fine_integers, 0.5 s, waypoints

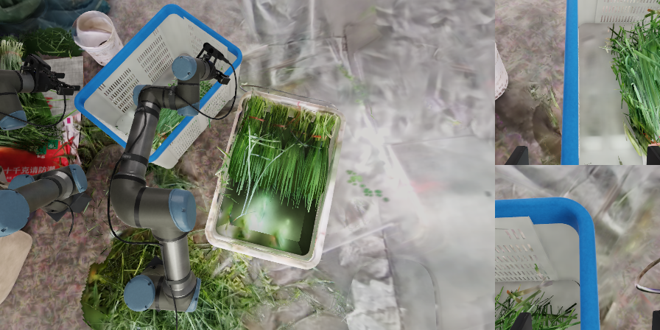R 842 22 413, 55 4 -84, 0 -100 -5, 88. L 432 453 434, 58 -4 -81, -1 -100 4, 87. Camera 398 -472 1537, 17 14 -98, 61 -79 0
84229,2219,41321,-29679,223,-8804,8756,43243,45292,43440,29512,93,9535,8726

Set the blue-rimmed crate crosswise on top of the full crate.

84223,2238,41364,-29680,221,-8828,8724,42925,45997,38755,29403,110,9716,8731
